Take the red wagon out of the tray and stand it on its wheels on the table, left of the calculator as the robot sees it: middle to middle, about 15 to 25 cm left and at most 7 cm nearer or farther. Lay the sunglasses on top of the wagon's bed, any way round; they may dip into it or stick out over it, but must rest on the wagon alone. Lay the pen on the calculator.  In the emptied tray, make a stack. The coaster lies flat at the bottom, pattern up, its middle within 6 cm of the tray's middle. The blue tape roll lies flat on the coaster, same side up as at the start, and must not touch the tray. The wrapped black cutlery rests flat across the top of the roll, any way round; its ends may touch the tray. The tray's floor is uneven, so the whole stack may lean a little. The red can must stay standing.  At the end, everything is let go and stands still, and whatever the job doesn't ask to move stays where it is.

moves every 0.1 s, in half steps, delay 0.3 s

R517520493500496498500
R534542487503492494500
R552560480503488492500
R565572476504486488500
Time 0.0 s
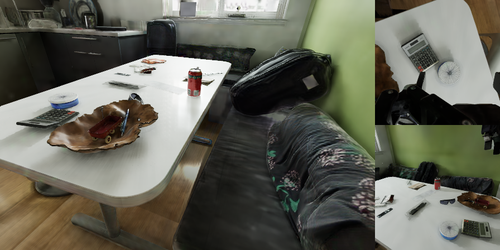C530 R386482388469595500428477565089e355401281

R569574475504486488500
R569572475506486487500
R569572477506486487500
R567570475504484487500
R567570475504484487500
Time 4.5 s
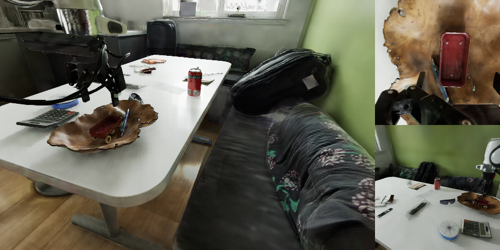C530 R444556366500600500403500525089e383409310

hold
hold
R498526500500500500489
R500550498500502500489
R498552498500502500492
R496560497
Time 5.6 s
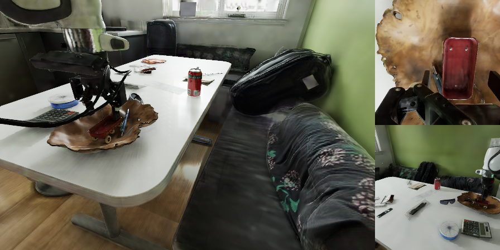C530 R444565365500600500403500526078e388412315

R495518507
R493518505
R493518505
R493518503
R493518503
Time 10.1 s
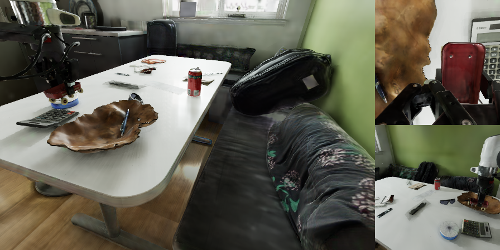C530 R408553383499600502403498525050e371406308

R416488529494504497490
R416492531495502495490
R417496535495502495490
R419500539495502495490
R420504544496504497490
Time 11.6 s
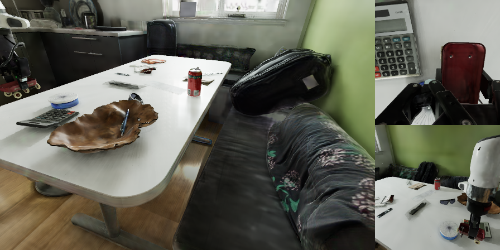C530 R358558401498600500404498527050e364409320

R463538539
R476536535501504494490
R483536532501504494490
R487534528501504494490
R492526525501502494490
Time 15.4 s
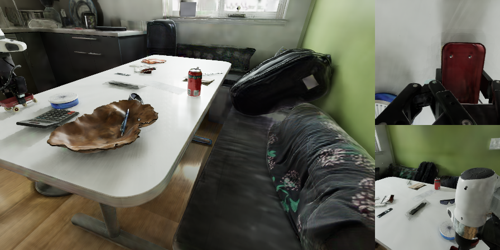C530 R343576410501600499404501529050e362422339

R499504504502500502526
R499504504502500502526
R499502504502500502519
R500502502502500502511
hold
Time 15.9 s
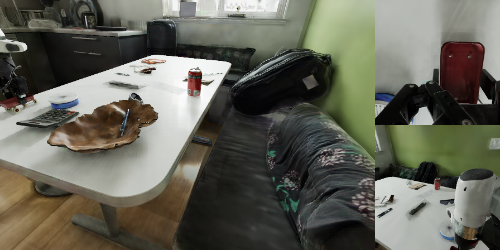C530 R343576410501600499404501529061e362422339

hold
hold
hold
hold
hold
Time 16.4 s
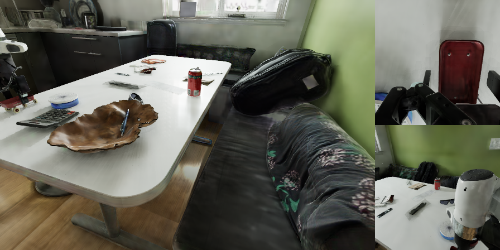C530 R343576411500600500404500529076e362423339

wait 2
R497480493
R498460488
R519442483
R543428475
R571430465498496498500
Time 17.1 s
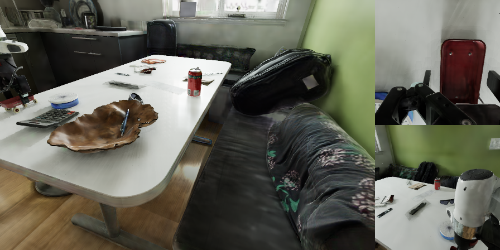C530 R343576411500600500404500528076e362422339

R586438455496494497500
R591450450496492497500
R590460448494490497500
R587466449494490497460
R585470451494490499460
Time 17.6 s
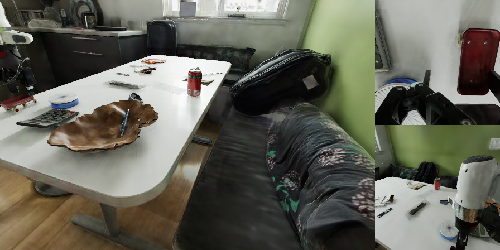C530 R353568411499600502404499527076e366418333

R585472453496490499460
R585472453496490499468
R584472455496490499477
R584474457496490499486
R584476459496490499495
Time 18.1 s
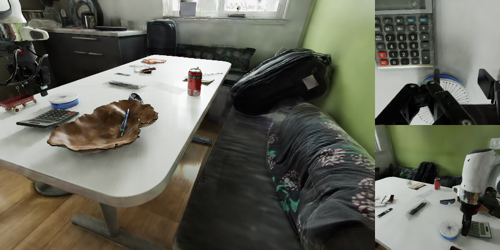C530 R371565405500600501402499520050e370414327

R584478457496490499500
R584478457496490499500
R584480457496490499500
R586480457496490499500
R586480457496490499500
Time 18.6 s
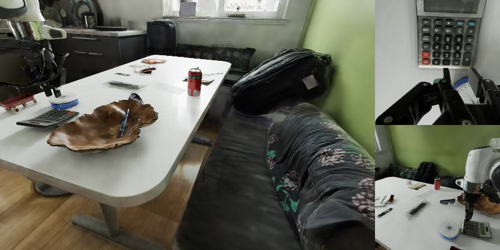C530 R388564401500600502401499514032e375413323

R586482459494490499500
R585482461494490499500
R585482465496490501500
R586482470496490501500
R588484472496490501500
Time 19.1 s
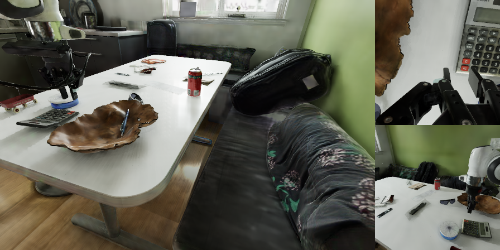C530 R405563395500600502400500507032e380412321

R590488472496490501500
R589492474496490501500
R589498476495490503500
R589502478495490503500
R588506480495490503500
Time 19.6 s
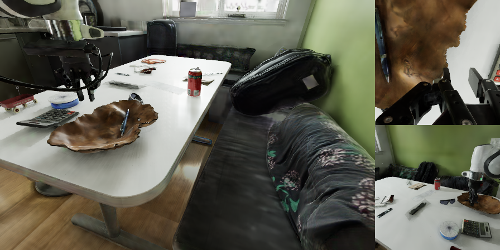C530 R423562389501600502400501500032e384412318

R561506488495492503500
R556506491495494503500
R550506492497494504500
R550506492497494504500
R538504492497496504500
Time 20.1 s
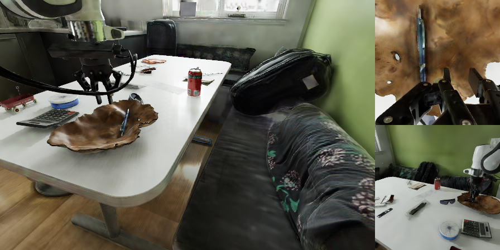C530 R438562385502600501400502494032e389414317

R534506493495498503500
R527506494495498503500
R525506496
R525506496
R523506496
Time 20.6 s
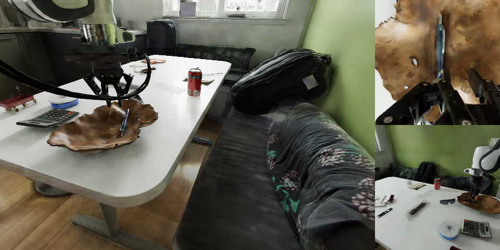C530 R446563383502600501400502491032e393416318

R523506496
R521506495
R519504495
R515502496
R511500498
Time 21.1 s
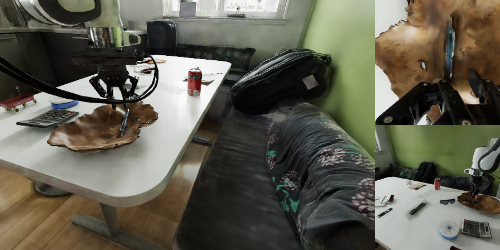C530 R450565382502600501401502490032e395417318

R506498499
R502498498
hold
hold
hold
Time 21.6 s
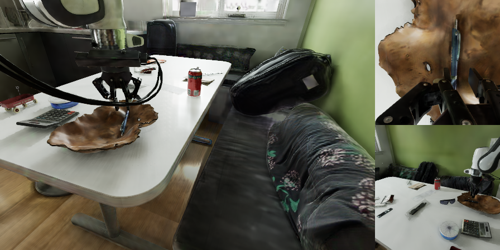C530 R452565382501600501401501490032e396418319

hold
hold
hold
hold
hold
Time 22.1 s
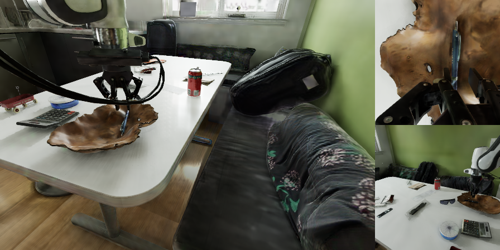C530 R452565382500600500400500490032e397418319

hold
hold
hold
R502520502
R503536505500498500500
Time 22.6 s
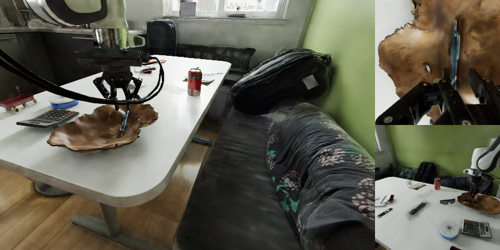C530 R452565382500600499400500490032e397419319

R503548507
R507550509502496500500
R508544511
R509536510
R509530508
R507524505505498497500
R505522505503498494500
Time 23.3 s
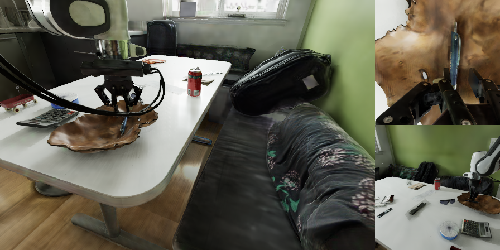C530 R451572382498600498401498489032e400422322

R505520505503500494500
R504518503
R503514505
R505510505
R505506505
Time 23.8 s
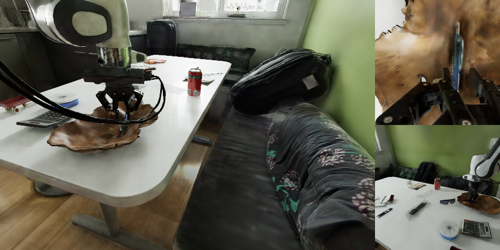C530 R451576381498600498401498489032e401424324

R505504505
R505504505503500496468
R505504505503500496468
R504504503503500496471
R504502503503500496480
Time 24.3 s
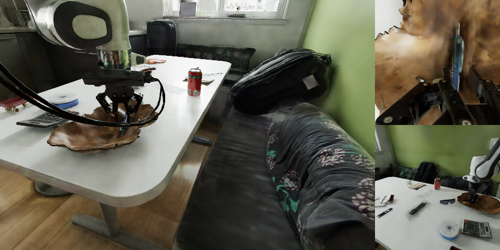C530 R451577381498600498401498489030e402425324

R500502498500500498489
R500502498500500498490
R499502496500500500490
R499502496
R499502496
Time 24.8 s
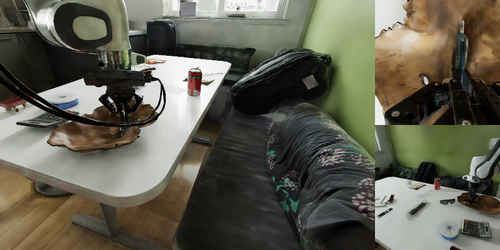C530 R452577382500600500401500488010e402425324

R499502496
R499502496
R499502496
R497502495
R497502495
R497502495
R497502495
R497502495
R497502495
R497502495
R497502495
R497502495
R497502495
R497502495
R497502495
R497490495
R497478495
R488452496
R480424499
R460406499498502502490
R442396497493504503490
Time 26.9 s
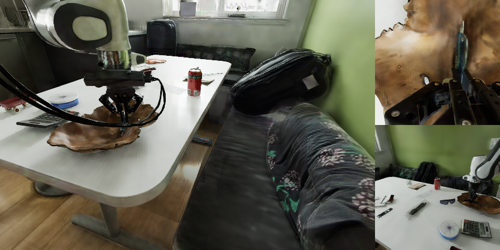C530 R452577382500600500401500489010e402425324

R422398495489508504490
R410406493487510504490
R402418494487510504490
R398428493487510504490
R396436491488512502490
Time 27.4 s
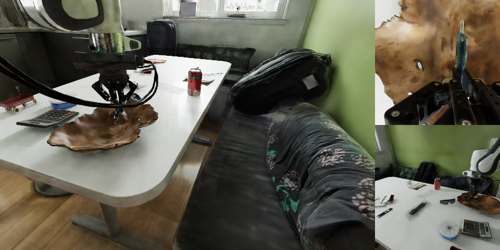C530 R447566384500600499400500491010e396419320

R396442491486512502490
R396448489486512502490
R396452491486512502490
R398458491486512502490
R398462491486510502490
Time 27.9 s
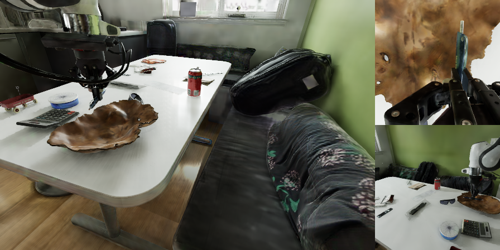C530 R431558386499600493400499498010e386413317

R398468491486510502490
R398474491486510500490
R400482492486512500490
R400488492486512500490
R404498492486510500490
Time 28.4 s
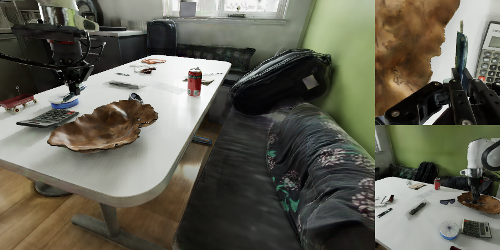C530 R413556387497599487400498505010e379410316

R408506493486510500490
R418524493486510500490
R428538494486510500490
R450534496488508500490
R466538498492506501490
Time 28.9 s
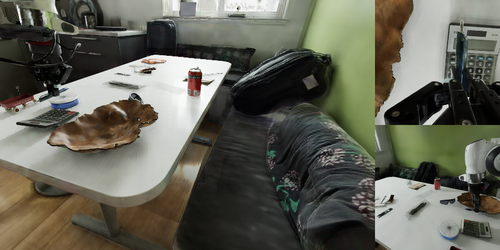C530 R396558387496598482401499512010e375410318

R479536505494504501490
R486534510
R488530512
R490522514
R493516515
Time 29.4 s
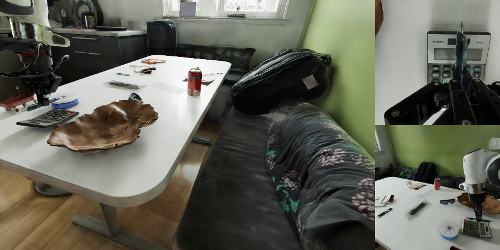C530 R388566385495597477401499516010e376413323

R496512513
R498512514
R500512512
R500514512
R502510512
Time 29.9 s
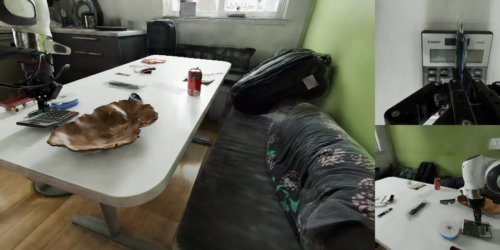C530 R387571385495597476401499517010e378416327

R502504512
R502498512
R502496512
R502494512
R501494508
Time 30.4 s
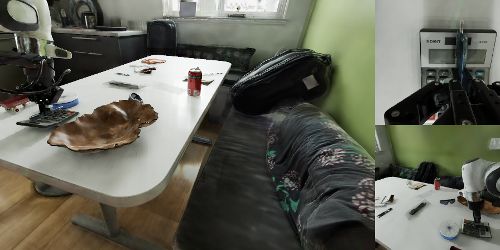C530 R386574385494597476401498517010e379417329

R499496504
R498496498
R499498494
R501498494
R501498496
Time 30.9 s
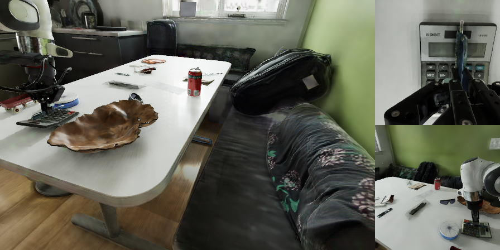C530 R387573387496597477401499516010e379417329

hold
hold
hold
hold
R500506502
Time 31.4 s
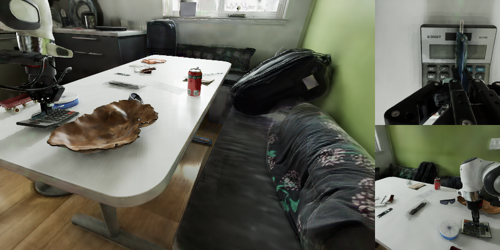C530 R387573386496597476401500517010e379418329

R500514502
R500516502
R502518502
R501514504
R503512507
R501508506
R501508506
R501506506
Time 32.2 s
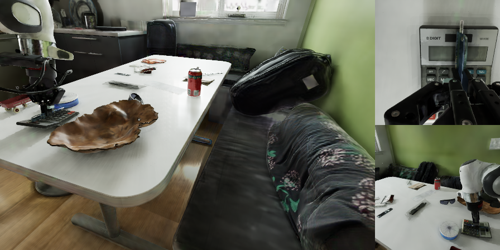C530 R387575386495597474401499517010e379419331

R503506507
R503506507504498499522
R503506505504498499522
R501504504504498499521
R501504504504498499513
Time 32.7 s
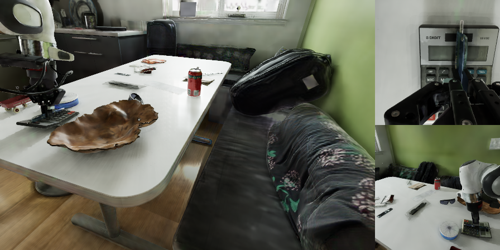C530 R387576386495596474401499517010e380419331

R500504500502498498505
R500502498
hold
R499500496
R499498496
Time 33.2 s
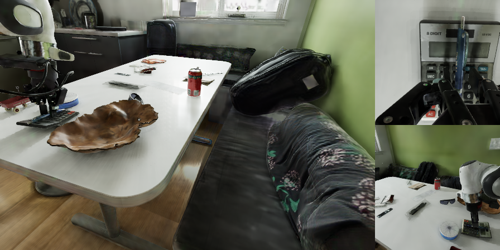C530 R387576387495597476401499516032e380419331

R499498496
hold
hold
R499476494
R498456489
R489440508
